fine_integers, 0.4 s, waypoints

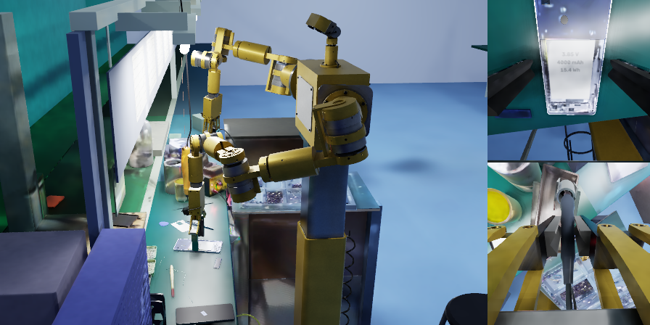R 349 -428 224, 6 -19 -98, -61 -79 11, 17. L 420 92 14, 0 1 -100, -22 -98 -1, 89. Camera 428 1713 912, -10 -93 -34, -99 10 0
34892,-42831,22414,28226,-9497,1775,1672,41963,9204,1394,-31152,3491,58,8904

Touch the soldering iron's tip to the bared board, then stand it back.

31234,-38722,29590,28300,-9480,1951,364,41967,9188,1417,-31151,3484,40,9097
